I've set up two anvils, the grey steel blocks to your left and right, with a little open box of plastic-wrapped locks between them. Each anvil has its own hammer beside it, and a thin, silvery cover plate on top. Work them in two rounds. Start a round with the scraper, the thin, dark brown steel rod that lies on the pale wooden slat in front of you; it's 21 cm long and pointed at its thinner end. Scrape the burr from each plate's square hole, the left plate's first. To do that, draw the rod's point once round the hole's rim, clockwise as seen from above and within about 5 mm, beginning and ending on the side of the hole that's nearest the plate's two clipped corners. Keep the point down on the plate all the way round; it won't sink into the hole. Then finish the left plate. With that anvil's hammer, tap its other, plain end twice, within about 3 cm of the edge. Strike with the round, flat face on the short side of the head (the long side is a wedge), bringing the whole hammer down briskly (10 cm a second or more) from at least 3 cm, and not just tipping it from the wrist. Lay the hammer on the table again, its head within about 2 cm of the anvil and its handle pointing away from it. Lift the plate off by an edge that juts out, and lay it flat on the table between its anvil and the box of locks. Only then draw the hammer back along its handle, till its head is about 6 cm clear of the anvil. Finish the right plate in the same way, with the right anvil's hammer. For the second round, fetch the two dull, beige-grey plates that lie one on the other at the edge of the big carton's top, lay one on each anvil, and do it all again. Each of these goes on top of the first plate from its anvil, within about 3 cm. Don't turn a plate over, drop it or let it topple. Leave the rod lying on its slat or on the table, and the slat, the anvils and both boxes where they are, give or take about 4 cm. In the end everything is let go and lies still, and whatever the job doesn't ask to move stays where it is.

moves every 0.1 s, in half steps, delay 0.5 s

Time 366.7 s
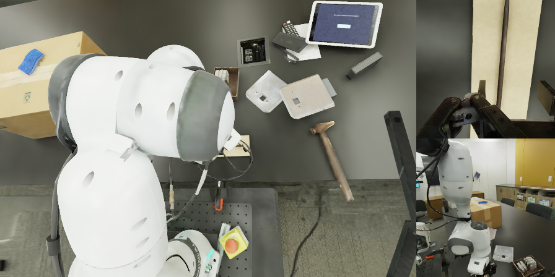C570 R465721315498600503489497599074e461555279

R417484487492474500500
R414486488490474499500
R412490490490476499500
R411490492492476500500
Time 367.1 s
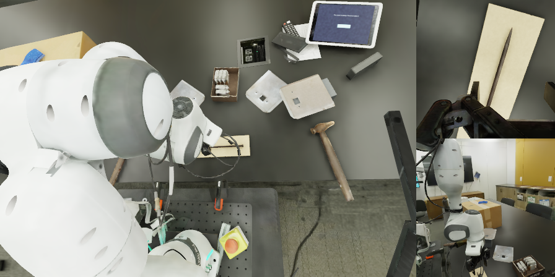C570 R449716314501600502470498596077e447549276

R410492496492478500500
R409496499492478500500
R411498502494478500500
R410498506494478500500
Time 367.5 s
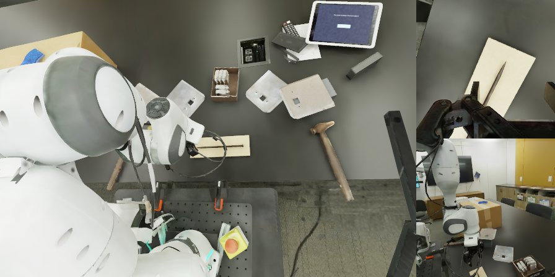C570 R437715313501600500459500591077e438548274

R410500506494480500500
R410504506494480499500
R410506506494480499500
R409510508494480499500
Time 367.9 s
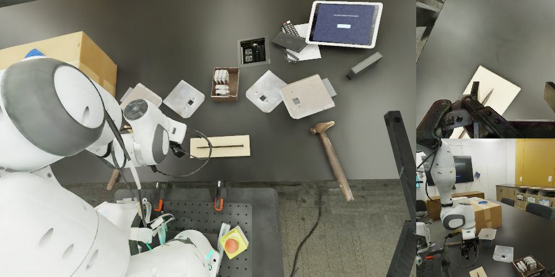C570 R423714312501600500448501585077e430547271

R409512508495480497500
R411516510495480497500
R411520510495480497500
R410522512497480497500
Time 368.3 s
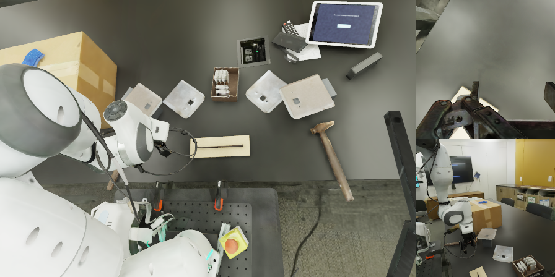C570 R408713312500600500439501579077e422547269

R410524514497480497500
R412526515497480495500
R410526514497480495500
R409526516497480495500
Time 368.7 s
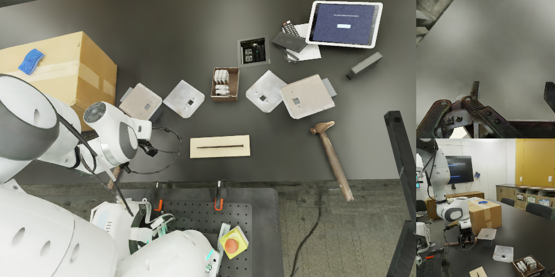C570 R391712312500600500430500572077e415548266

R409528516497478495500
R409528518498478493500
R411532518496474491500
R410534520496472491500
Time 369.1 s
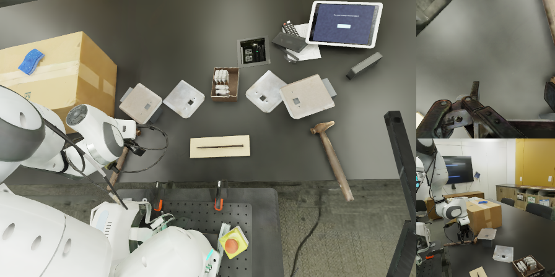C570 R377713312500600501423499564077e408551264

R423544519491466485500
R437554521488460482500
R464574520487466484500e464580536
R487584519489474487500
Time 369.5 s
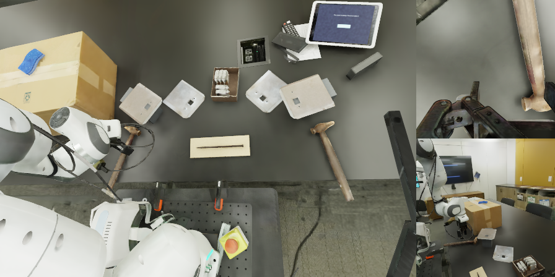C570 R363714313501600502416500554077e401555262

R500580516490482491500
R503574511491488494500
R503564511493492496500
R501554511494492499500
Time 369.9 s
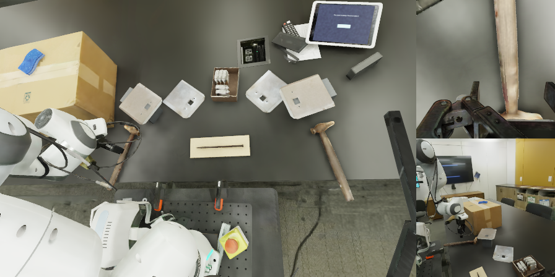C570 R354719313507600500409506541077e396562263

R499540510494494499500
R499536510494494500500
R499532512496494501500
R499534510496494501500
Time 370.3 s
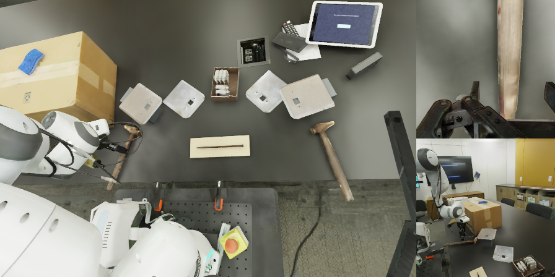C570 R354728313510600498408510538077e393568266

R498532510496494501500
R498534510495494503500
R498534510495494503500
R498530510495494503500
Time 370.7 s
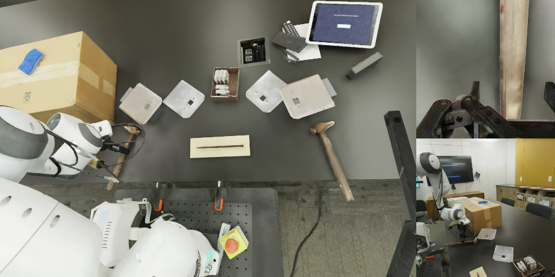C570 R355731314511599498408511537077e392572267

R496526509497494503500
R494522509497494503500
R494520509497494503500
R494518509497494503500
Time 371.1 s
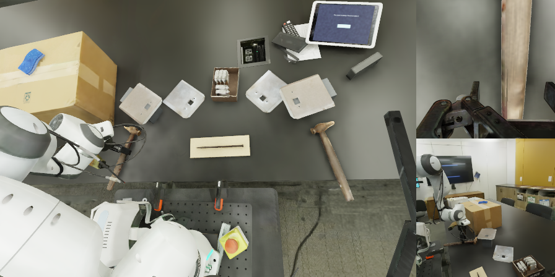C570 R355733313511599497408511537077e391573267

R494518507497494503500
R494516507497496503500
R497512505
R499506504
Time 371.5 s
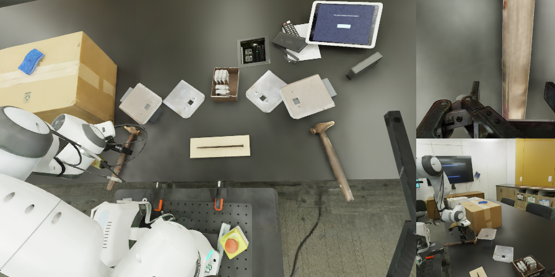C570 R355734314511599498408511537077e391574268

hold
hold
R499496498
R499496498
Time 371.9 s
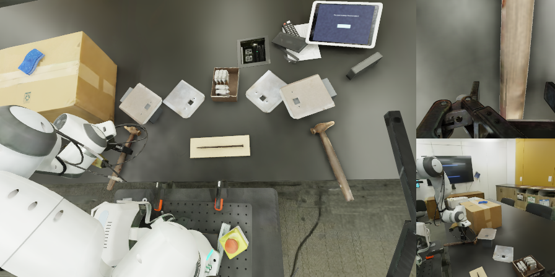C570 R355737315510599496407510535077e391576269

R500496498
R502496499
R502496499
R502496499
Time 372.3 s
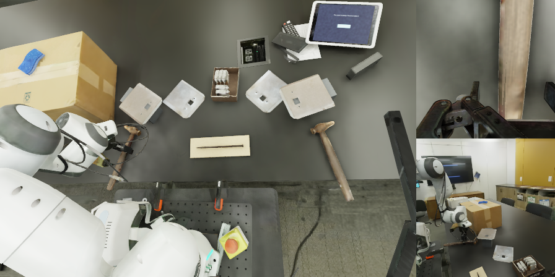C570 R354737315509600496407510535077e392577270

R502496499
R502496499
R502496499
R502496499
R502496499
R502496499
R502496499
R502496499
R502498499
R502498499
R503498497
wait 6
R500502502500500500460
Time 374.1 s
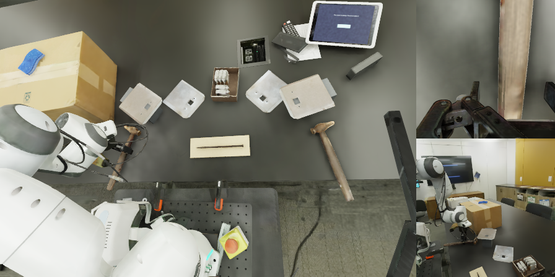C570 R355736314509599496407510535077e392576270

R500502500500500500460
R500502500500500500460
R500502500500500500460
R500502500500500500460
R500502500500500500460
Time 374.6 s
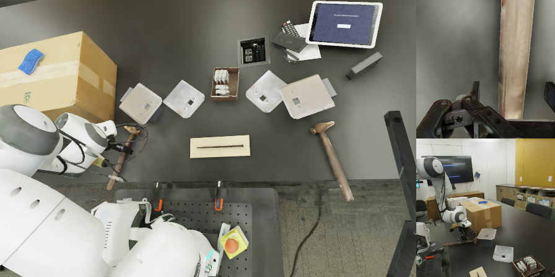C570 R355736315510599496407510535074e392576269

R500502500500500500463
R500502500500500500470
R500502500500500500470
R500502500500500500470
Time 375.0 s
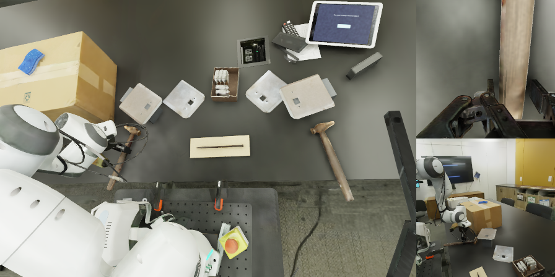C570 R355736315510599496407510535037e392576269

hold
hold
hold
hold
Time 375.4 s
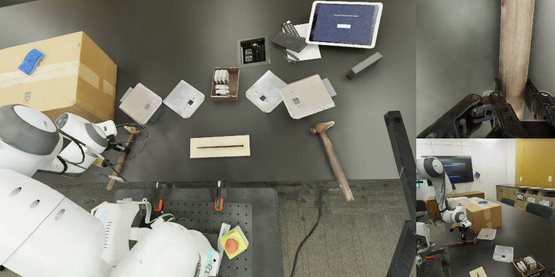C570 R355736315509599496407510535030e392575269

R500474506
R503446511
R501418511
R501392511
R497376497499500498490
R495370486499500496490
R497372479
R499374473499502498490
R505378472495504503490
R510378476492506506490
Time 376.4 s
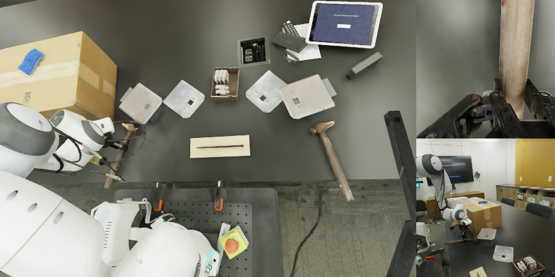C570 R354728317509600498407509535030e394570267

R516378479489508512490
R518376480485512519490
R520376485483510527490
R523376489481510534490
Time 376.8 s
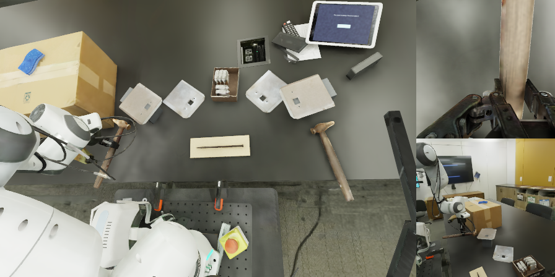C570 R352712315509600498407509536030e399558262

R525378498483508541490
R526382505484508547490
R524390512489506551490
R523400516494506554490
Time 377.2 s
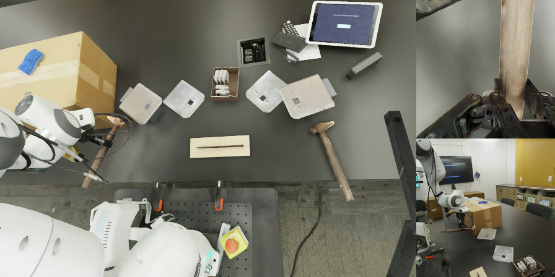C570 R354698313500600493410503543030e408548259

R517412521500506556490
R514422526506506555490
R509434531513508555490
R504442534519510554490
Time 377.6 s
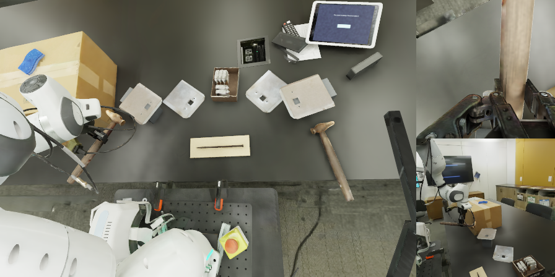C570 R358687315481597487413489549030e419541258

R496454538524510552490
R492460541528512551490
R482470545533512548490
R475476547536514546490
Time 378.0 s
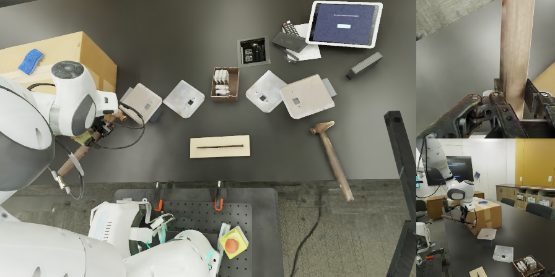C570 R362678319452587490424465555030e429536257

R464488553538514545490
R456496559541514543490
R452506568545514541490
R449510580548516539490
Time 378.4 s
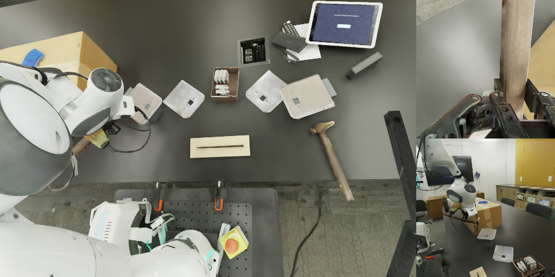C570 R363676323435576502438445556030e433536258

R449516594553518536490
R454518600554518532490
R467512591544516524490
R472510586540514521490
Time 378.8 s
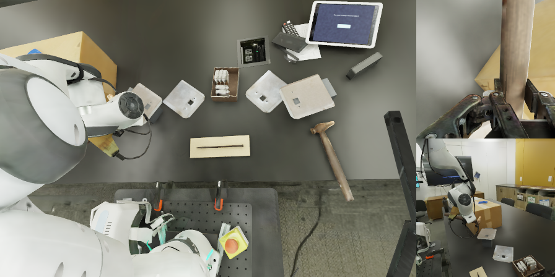C570 R360679326423560521455425549030e434540264

R473502580538512520490
R474496576538512520490
R478494569533510517490
R482494563531510516490
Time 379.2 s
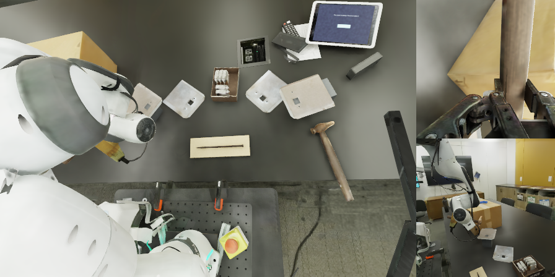C570 R355683332418545536468413537030e434546272

R484490562531510516490
R485486560530510518490
R487486559530510518490
R487488559529510518490
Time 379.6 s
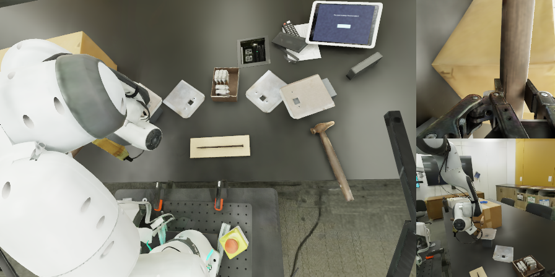C570 R353687337417535543475407527030e434554279

R490486555527510515490
R491482551522508512490
R494476546518508509490
R495470544516508508490
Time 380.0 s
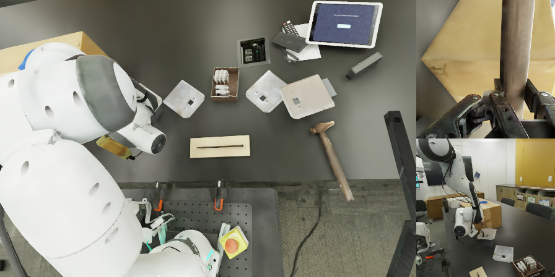C570 R352689340416526547481404519030e434559283

R495466542515508506490
R496466540515508506490
R497474534511506505490
R499482520507504504490
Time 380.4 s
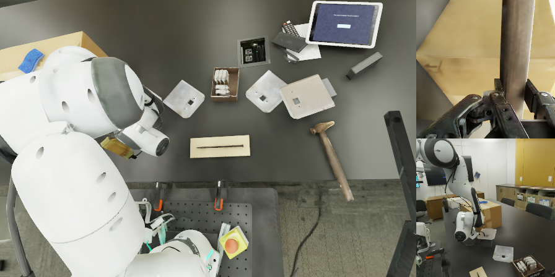C570 R351692341415521549484402514030e434564286

R498492510
hold
R497502497
R497502495
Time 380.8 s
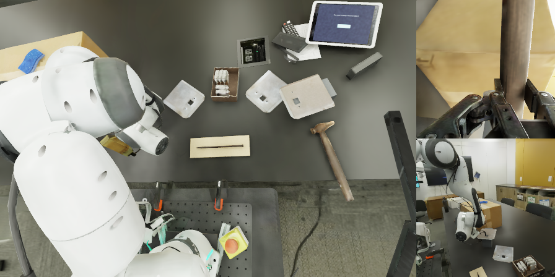C570 R351688346416516552487401509030e435564286

hold
hold
hold
hold
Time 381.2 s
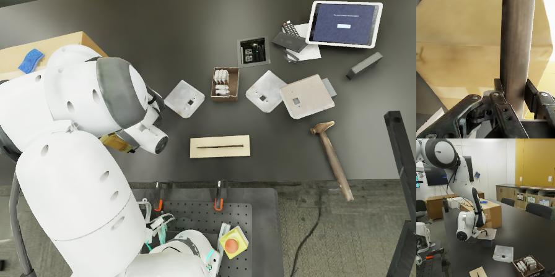C570 R351687347416515553487401508030e435564287

R502530499
R504560499
R504560499
R504580501
R500590500
R498600501
R494606499
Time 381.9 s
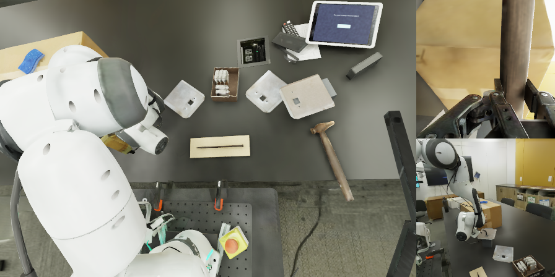C570 R351690346417515553487401508030e435568288

R490532498502494500490
R491462496499494498490
R498406493495492497490
R498360491493492494490
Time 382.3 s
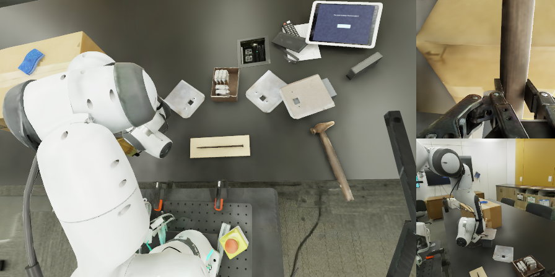C570 R352702347418515555488401509030e435575292

R500408485491494494490
R505474481489494493490
R510538478489496493490
R508586477489498495490
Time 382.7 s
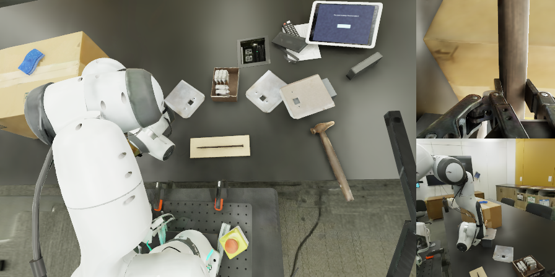C570 R351699348417511555490401505031e435576292

R505610481491498496490
R499616489495496497490
R493614496
R490534499
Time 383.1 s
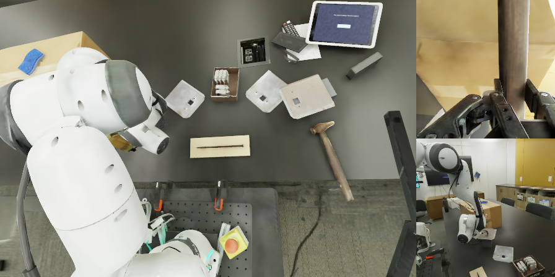C570 R351690349417511554489401504031e434571290

R490460498
R497428495493494496490
R498400493493494496490
R500394485482494491490
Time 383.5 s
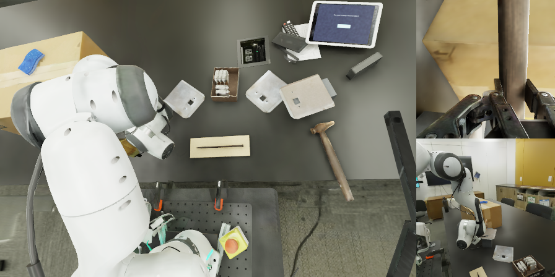C570 R352704347417513555489401507031e434577292

R503398480469492486490
R510414469455490480490
R516426463448488478490
R522434448446484476490
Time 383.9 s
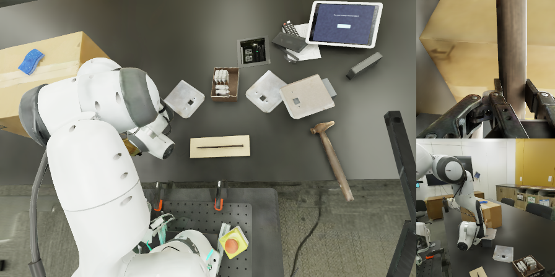C570 R351699348417511555490401504031e433576291

R528440437444482475490
R537446429445480472490
R542448426448480470490
R547454428451482465490
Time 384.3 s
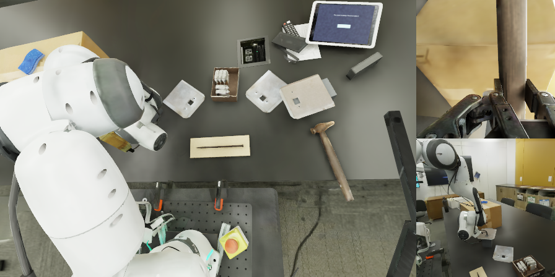C570 R350687348416526548483404522031e433560283

R551458428454484461490
R550466432458486456490
R547472438460488453490
R538480442463490449490
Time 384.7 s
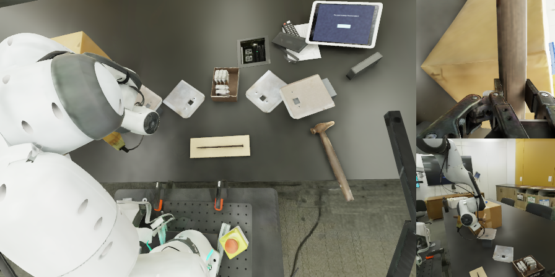C570 R353680339415545529469415542031e434549274

R528486447468490448490
R519496451473492446490
R513504456477494445490
R506518460481494444490
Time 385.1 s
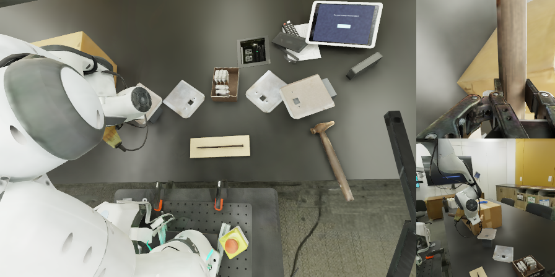C570 R358678329423564507449433554031e433541266

R499526465486494443490
R490540475492496442490
R482552483498496444490
R475566494503496447490
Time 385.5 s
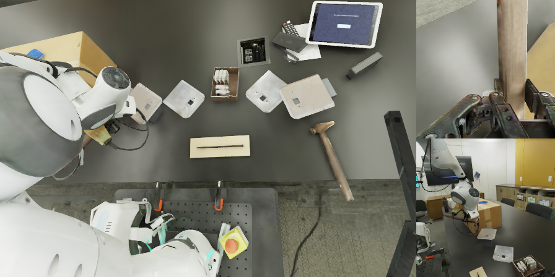C570 R359680319441580487430458557031e430539261

R472578503507494448490
R473588518512494453490
R474592528515492456490
R476592539518492461490
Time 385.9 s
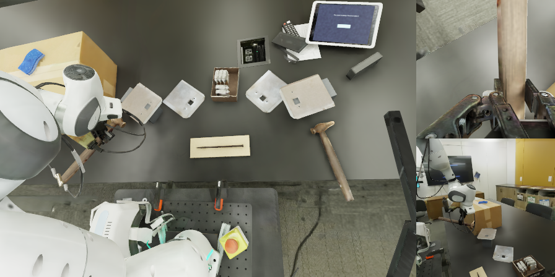C570 R359685310464590477418481554031e423540260

R477592548521490466490
R481590559521490474490
R483586568521490481490
R489582582521492491490
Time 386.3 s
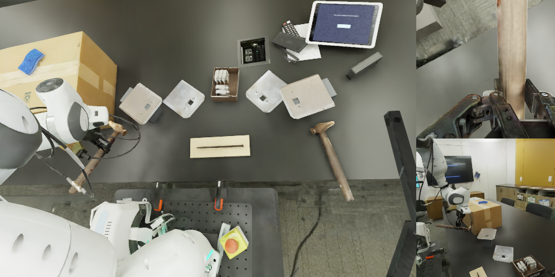C570 R356700305491597476412504547031e410548262

R493578593521492497490
R498568597519494499490
R499554593516496500490
R497540586514496503490
